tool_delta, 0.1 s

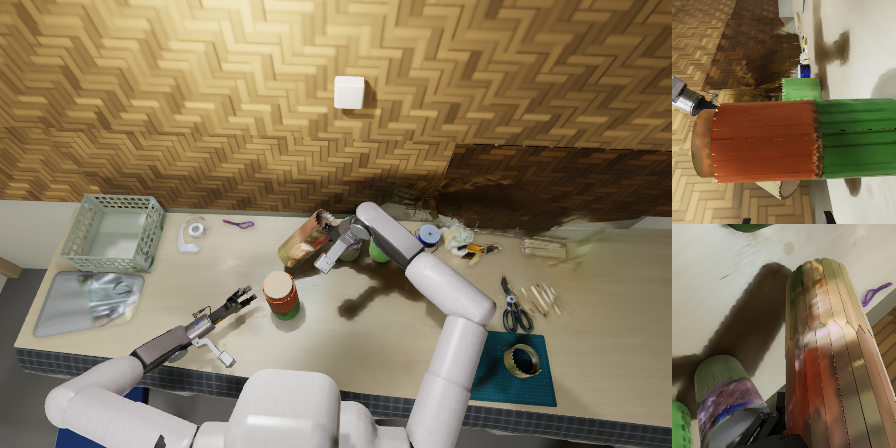R -10 1042 522, -39 88 28, -74 -48 47, 11. L -256 1124 361, 79 0 62, 0 100 0, 70. Camera 1259, 1 88 48, 100 -2 0

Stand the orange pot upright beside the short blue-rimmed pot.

R493507504501496490489 L500500500
